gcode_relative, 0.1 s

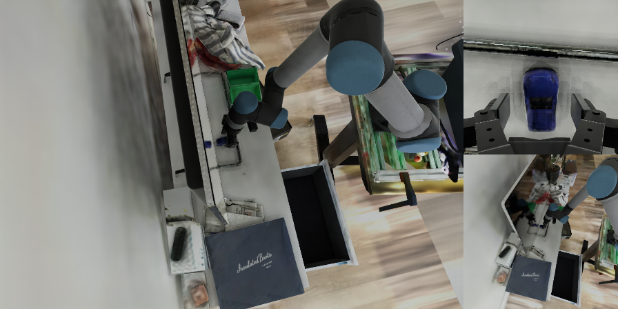R 632 36 511, 25 7 -97, -25 97 0, 54. Camera 621 479 1615, -1 -32 -95, -100 1 1

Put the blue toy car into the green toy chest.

G91 G1 X-0.1 Y0.0 Z0.7 A0.0 B0.0 C-0.1 S50.4
